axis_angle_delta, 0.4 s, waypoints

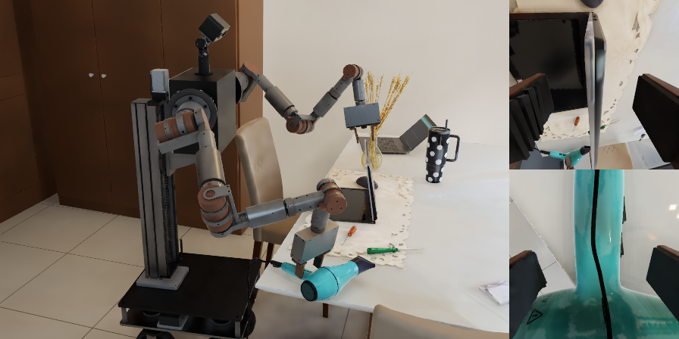R 536 -527 64, -16 13 -98, 60 80 1, 72. L 694 253 247, 19 -26 -95, 98 0 20, 56. Base. Camera 639 -1883 873, -18 92 -34, 98 19 0

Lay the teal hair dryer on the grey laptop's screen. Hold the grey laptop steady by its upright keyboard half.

right position: -0.1 0.1 -0.8; rotation: 0.73 0.05 -0.69 0.1
left position: 0.3 0.0 -0.7; rotation: 0.69 -0.71 -0.12 0.4; gripper: 5.5
base: 0.0 0.0 0.0
